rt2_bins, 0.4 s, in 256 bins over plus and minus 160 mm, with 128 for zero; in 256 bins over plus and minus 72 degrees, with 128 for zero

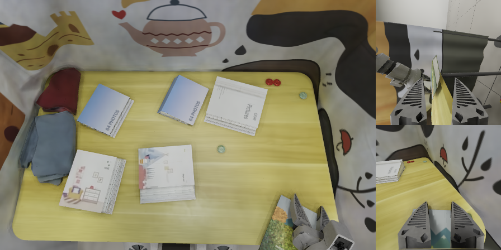R 286 -400 25, 66 -27 -70, -41 -91 -4, 74. L 130 -236 18, 21 -95 -21, -7 20 -98, 94. Camera 278 -47 780, 33 2 -94, 2 -100 -2

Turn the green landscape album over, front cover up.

0 128 128 128 128 128 128 96 133 92 122 125 127 128 53
